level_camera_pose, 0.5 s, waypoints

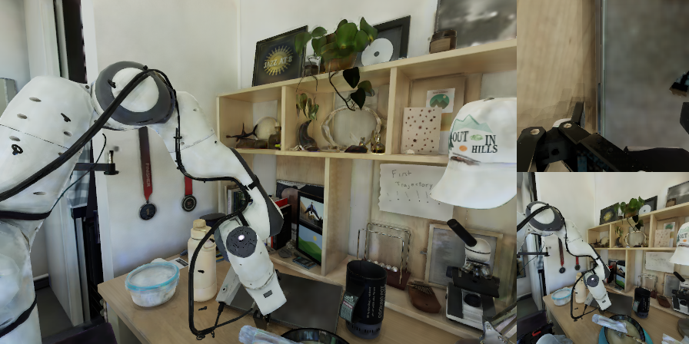R 48 494 686, 24 83 51, 33 -56 76, 88. Camera 529, 0 12 99, 100 0 0
R512624421524583551533444576088

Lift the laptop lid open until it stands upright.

R513624423523582552533443575088
